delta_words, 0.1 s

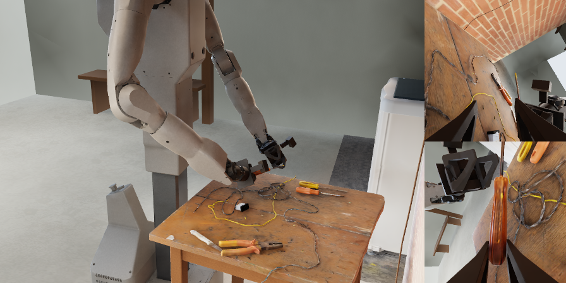R 156 762 1712, 47 37 80, 27 81 -53, 19. L 278 745 1790, 21 6 -98, -51 -84 -17, 42. Base. Camera 886, 0 34 94, 100 0 0

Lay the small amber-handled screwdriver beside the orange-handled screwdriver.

R right 39 up 4 away 8 tipaway 6 ccw 1 tipright 7 close 19 L left 17 up 2 near 2 tipnear 7 cw 2 open 1 B500500500
